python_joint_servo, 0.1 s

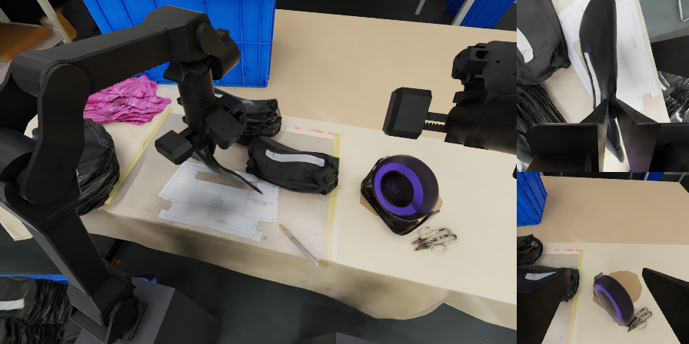R joints 0 70 72 -43 0 -1, 354 -231 276, 76 -1 -64, 0 -100 1, 86. L joints -13 106 94 -81 0 102, 323 157 136, -5 2 -100, -91 42 5, 7. Camera 11 -30 543, 57 14 -81, 23 -97 -1
right.servo_j([-0.002, 1.215, 1.263, -0.747, 0.001, -0.014])
right.gripper.move(0.086)
left.servo_j([-0.223, 1.843, 1.639, -1.417, -0.003, 1.778])
left.gripper.move(0.007)

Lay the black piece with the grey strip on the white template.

left.servo_j([-0.224, 1.797, 1.564, -1.389, -0.001, 1.735])
left.gripper.move(0.000)
